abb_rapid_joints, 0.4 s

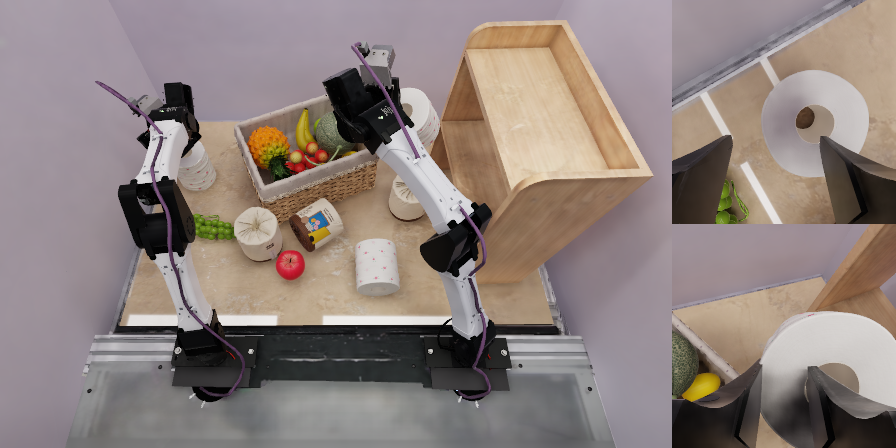R joints 40 124 144 -59 65 21, 468 -114 353, 83 -49 -27, -43 -86 27, 31. L joints 9 122 112 -48 -35 -42, 495 454 164, 35 64 -68, 87 -49 -1, 70. Camera -159 8 945, 48 0 -88, 0 -100 0
T_ROB_R: MoveAbsJ [40.5,124.1,144.1,-58.9,65.3,20.6], vmax, fine, tool0;
T_ROB_R: g_MoveTo 31.4;
T_ROB_L: MoveAbsJ [8.6,121.5,112.1,-47.7,-35.5,-41.9], vmax, fine, tool0;
T_ROB_L: g_MoveTo 69.6;

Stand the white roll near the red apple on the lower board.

T_ROB_R: MoveAbsJ [35.7,121.2,139.1,-57.3,65.8,21.1], vmax, fine, tool0;
T_ROB_R: g_MoveTo 0.0;
T_ROB_L: g_MoveTo 69.9;
